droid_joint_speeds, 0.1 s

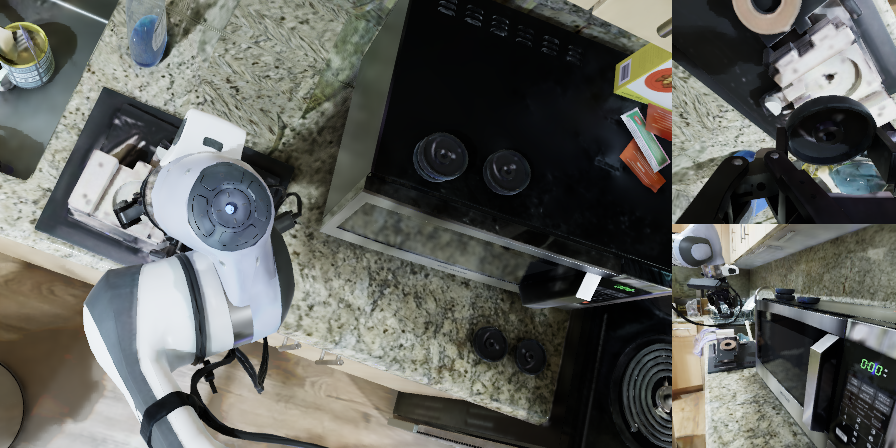R joints 9 15 10 -104 3 139 -11, 674 230 207, 31 17 -94, -47 88 1, 60. Camera 452 208 1006, 21 -25 -95, -5 -97 24

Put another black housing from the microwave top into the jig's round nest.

[0.06, 0.30, 0.03, 0.10, 0.01, 0.14, -0.13, 0.77]
